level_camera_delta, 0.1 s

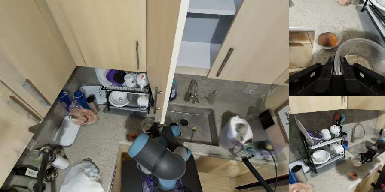R 27 1192 506, -68 69 24, 24 -10 97, 11. Camera 1300, 0 80 60, 100 0 0

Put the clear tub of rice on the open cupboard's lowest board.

R504497504500501500489
